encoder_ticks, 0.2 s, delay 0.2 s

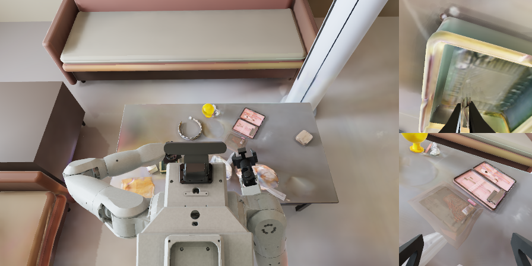R joints 32 -13 1 126 4 -28 -1, 438 -251 116, 92 0 -40, 11 -96 26, 89. L joints 48 53 -85 -115 -47 -1 74, 427 162 45, 16 5 -98, -36 93 -1, 9. Camera -168 -16 1382, 50 1 -86, 0 -100 -1
2414,1902,2056,3477,2098,1735,2036,89,2593,2654,1084,743,1517,2034,2893,9

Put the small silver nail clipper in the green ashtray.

2414,1902,2056,3477,2098,1735,2036,89,2588,2651,1080,747,1504,2034,2881,0
